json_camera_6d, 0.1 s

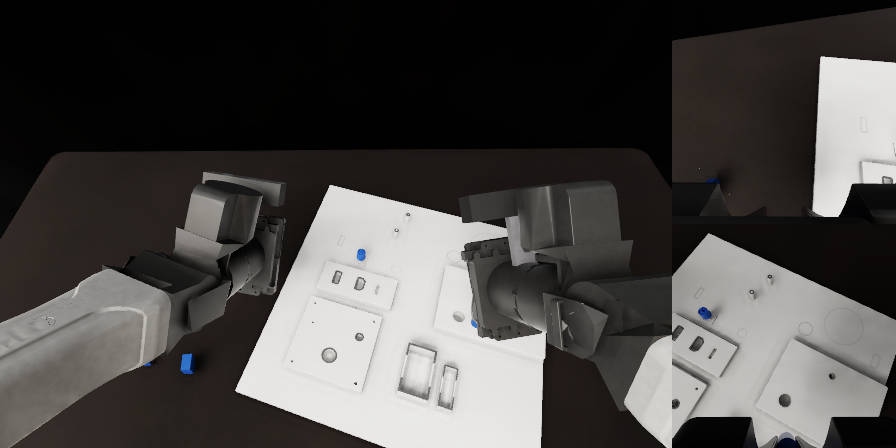R 179 110 486, -7 3 100, 99 -15 7, 13. L -110 67 586, 13 -16 98, 98 17 -10, 31. Camera 559, -1 -59 -80
{"right": {"position": [0.179, 0.110, 0.486], "rotation": [-0.149, -0.989, 0.016, 0.987, -0.148, 0.068], "gripper": 0.013}, "left": {"position": [-0.110, 0.067, 0.586], "rotation": [0.146, -0.973, -0.178, 0.981, 0.166, -0.101], "gripper": 0.031}}

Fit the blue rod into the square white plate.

{"right": {"position": [0.140, 0.114, 0.482], "rotation": [-0.211, -0.977, 0.037, 0.973, -0.206, 0.109], "gripper": 0.000}, "left": {"position": [-0.130, 0.047, 0.573], "rotation": [0.076, -0.962, -0.261, 0.992, 0.099, -0.077], "gripper": 0.030}}
